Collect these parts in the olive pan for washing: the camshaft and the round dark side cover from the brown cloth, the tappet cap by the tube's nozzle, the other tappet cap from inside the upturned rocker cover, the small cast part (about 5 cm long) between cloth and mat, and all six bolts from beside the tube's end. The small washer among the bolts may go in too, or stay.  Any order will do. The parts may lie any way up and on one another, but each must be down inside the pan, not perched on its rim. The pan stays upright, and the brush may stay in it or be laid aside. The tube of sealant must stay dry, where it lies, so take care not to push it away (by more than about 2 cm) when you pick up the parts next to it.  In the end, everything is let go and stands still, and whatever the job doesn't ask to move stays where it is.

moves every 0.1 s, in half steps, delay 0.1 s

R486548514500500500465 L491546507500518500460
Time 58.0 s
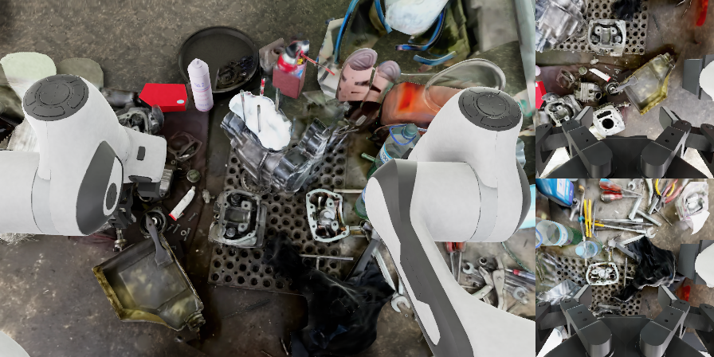C566 R569691322502600501500501400085e565606206 L445689324500600503494503400085e440607205

R473594529500498500465 L482592515500536500460
R462632542500498500468 L477630524498542499460
R463626544499498502477 L476626525500544500461
R466616541501498503486 L478616526500544500471
R464618540499500502495 L477618524500544500481
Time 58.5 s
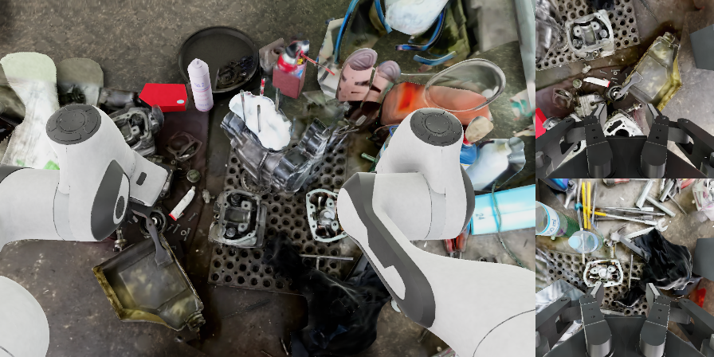C566 R562719330501600500501500400050e565601226 L440716328500600502458502409041e438602221

R463624540 L477624524499544502491
R464622542500498500500 L478620526499544502500
R466620543 L477620524498544499500
R466620541 L476620525498544499500
R464620542502498501500 L478620526500544500500
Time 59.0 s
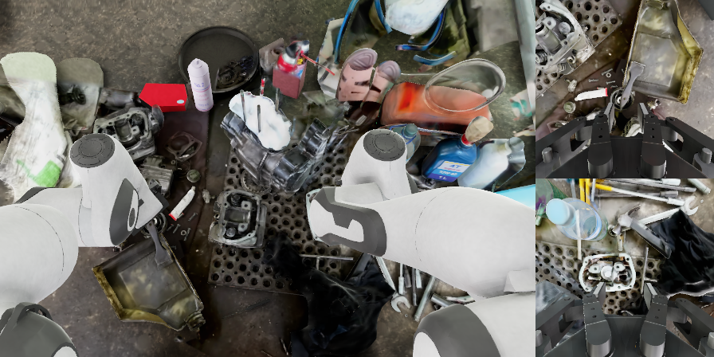C566 R552751339501600500502500400050e563604262 L433748333500600500425500434032e438602254

R464620542 L480620527500544500500
R469610540499498502500 L479608522501540498500
R474598537 L481596523501534498500
R487550525 L488550515500518500500
R495514509 L498514506
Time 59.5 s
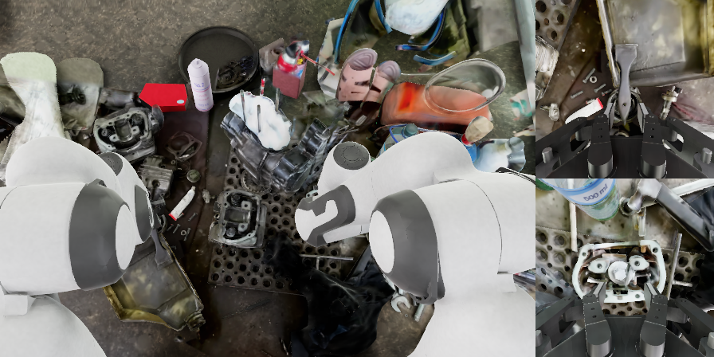C566 R545777348500600499504499400050e560617289 L428773338500600500408500461032e441612283

R501490498 L506490502
R501494496 L503496497
L497504497
hold
hold
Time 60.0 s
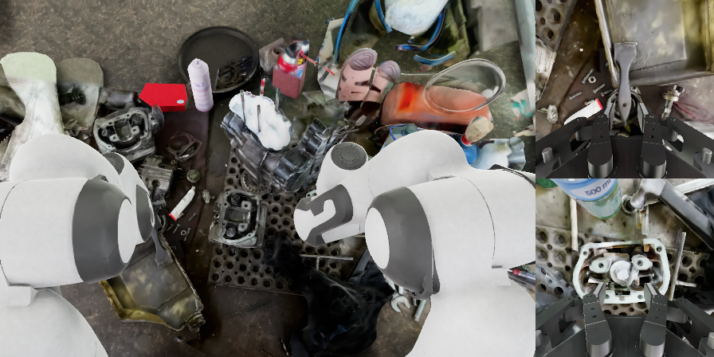C566 R545775347500600499504499400050e560620292 L429772338500600500408500461032e441615287

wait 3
R501526503500494500500 L502526501500498500500
R502550505500488500500 L506552500500494500500
R502554505500492500500 L506556500
R502536505 L503538503
R499510502 L501512504
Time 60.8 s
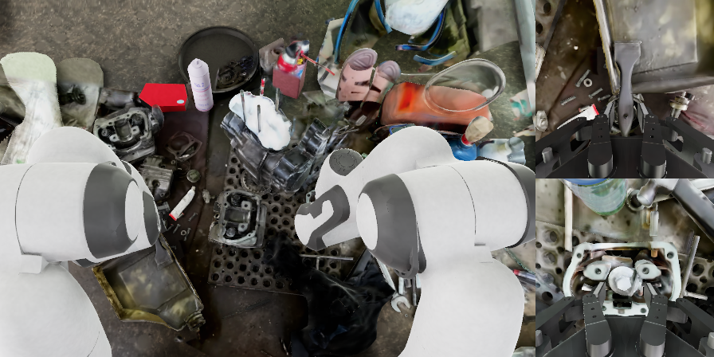C566 R546785348500600499509499400050e559624297 L430781338499600500409499459032e440619293

R498508499 L500510500
R500506500 L503508499
hold
hold
hold
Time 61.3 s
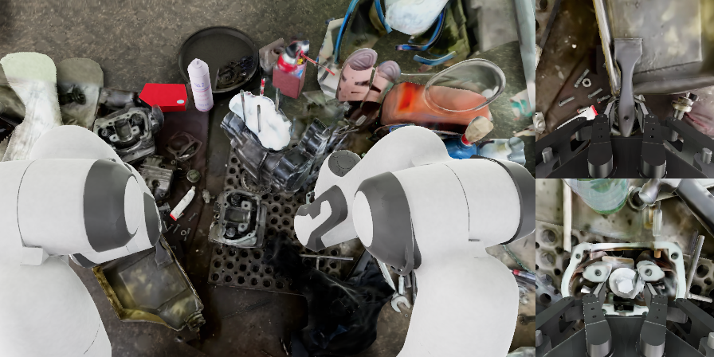C566 R545786348500600500509500400050e558626298 L430783338499600500409499459032e439621295

hold
hold
hold
hold
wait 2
R500500500500500500460 L500500500500500500468
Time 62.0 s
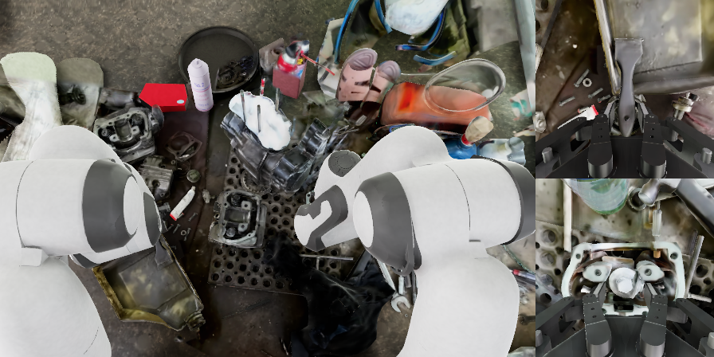C566 R545786348500600499509499400049e558625298 L430783338500600500409500459030e439621295

R501498498500500500460 L500500500500500500468
R500498500500500500460 L500498500500500500472
R500498500500500500461 L500498500500500500477
R491462497500498500463 L493462495500500500477
R483426494500498500463 L486426491498500499477
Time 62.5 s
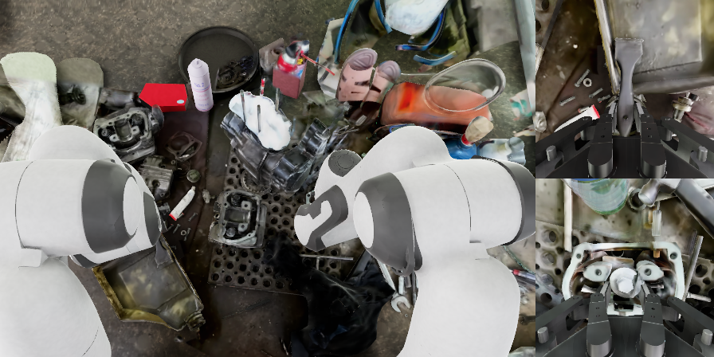C566 R545784348500600500509500400037e558623294 L430781338500600500409500459023e438618292

R445406481500496500463 L448422460489500494490
R413420469500492500490 L418448433480498491490
R384448461500490500490 L388478420478498490490
R383454465500492500490 L395478426478500490490
R389468467500492500490 L408480429478500490490
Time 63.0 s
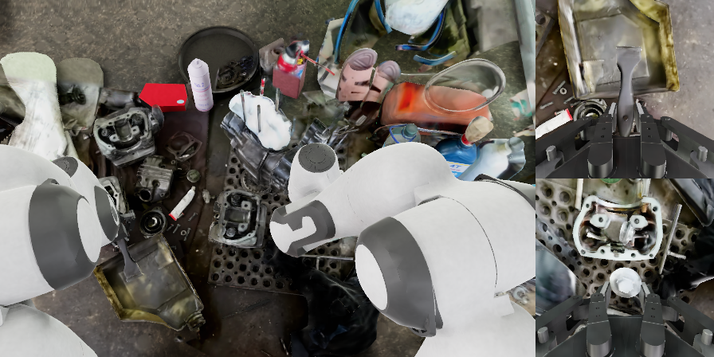C566 R523765341500600500517500401037e553613281 L410768322508599485410501457023e431610279

R385482466500492500490 L403488427477500492490
R379498464500492500490 L403524432478500490490
R379502465500492500490 L412554437476500489490
R380502468500492500490 L433594457476500489490
R380502468498492499490 L449610469477498492490
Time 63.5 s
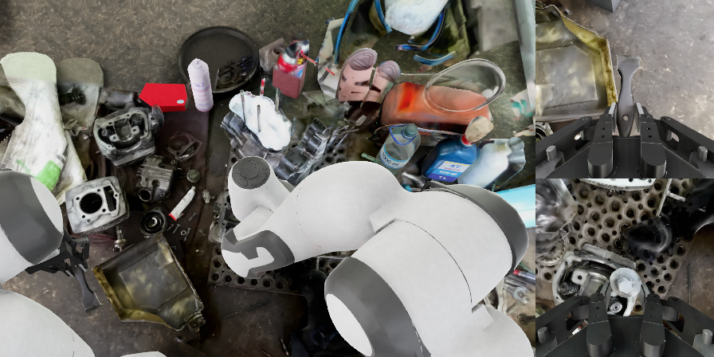C566 R492763331500600500525500403037e543613277 L388776304517592465410501457023e420616284

R380500468500492500490 L469600480481498493490
R378500467500492500490 L474586478486500493484e439578546
R380502466500492500490 L485548488495500496493e453542513
R378502467501492498490 L493528491
R500500500500500500490 L500500500500500500500
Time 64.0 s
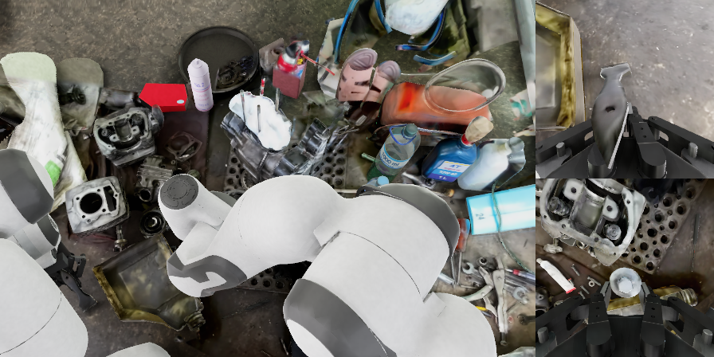C566 R461763321500600500533500406037e532617277 L382794299523587457411501455001e408632297

R500500500500500500490 L500500500
R513500507 L494498500
R458498487 L492502493
R485502488 L497502497
R511500512
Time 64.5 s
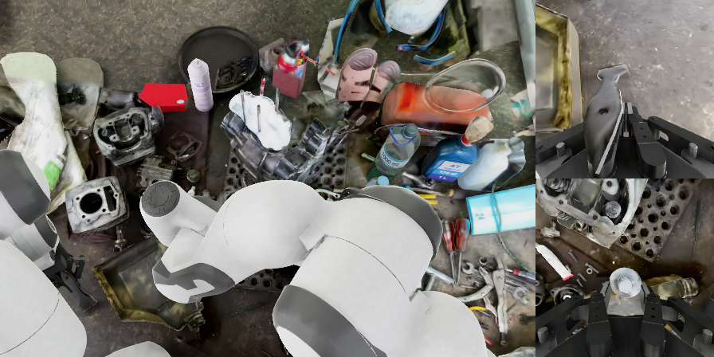C566 R461763321500600500533500406037e530619277 L383794299523587457410502456001e407632296

R504500508
R493500495
R497500497
R502500505
R503500503
